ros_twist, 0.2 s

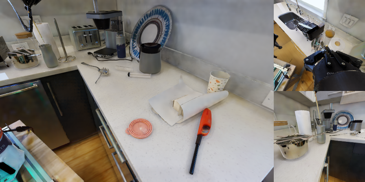R 495 498 384, -22 71 -67, 96 29 -1, 7. Camera 71 -605 410, 68 47 -56, 56 -83 -2

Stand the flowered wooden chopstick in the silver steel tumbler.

twist: {linear: {x: 0.002, y: -0.005, z: -0.050}, angular: {x: 0.00, y: 0.00, z: 0.00}}
gripper: {position: 0.000}
